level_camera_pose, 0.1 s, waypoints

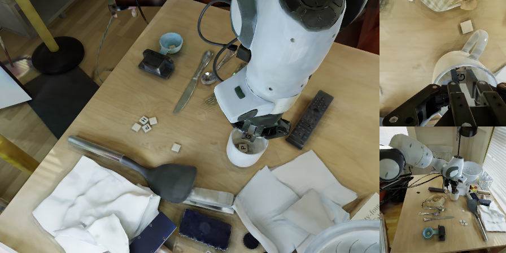R 132 510 253, 2 100 4, 92 0 -38, 17. Camera 596, 0 88 47, 100 0 0
R533627313502600504592500462017

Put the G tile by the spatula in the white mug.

R532630311500600501593500463000
